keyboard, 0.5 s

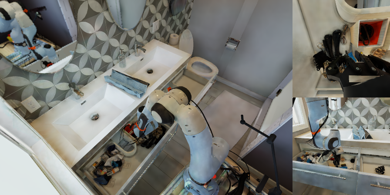R -19 1259 673, 1 100 0, -74 1 67, 33. Camera 1043, 0 76 65, 100 0 0

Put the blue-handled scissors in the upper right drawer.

> f13 x1
